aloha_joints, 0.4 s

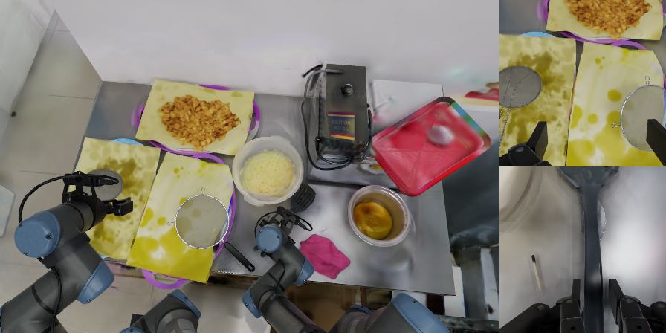R joints -41 -95 -138 -33 72 79, 414 -130 40, 27 -16 -95, -52 -85 0, 28. L joints -45 -54 -111 -84 70 40, 379 348 426, 48 0 -88, 2 -100 1, 88. Camera 164 -45 1307, 37 4 -93, 10 -100 0
[-0.780, -0.949, -1.933, -1.459, 1.222, 0.691, 1.00, -0.724, -1.661, -2.417, -0.575, 1.260, 1.371, 0.32]

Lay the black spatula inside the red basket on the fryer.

[-0.780, -0.949, -1.933, -1.459, 1.222, 0.691, 1.00, -0.732, -1.706, -2.424, -0.520, 1.260, 1.363, 0.31]
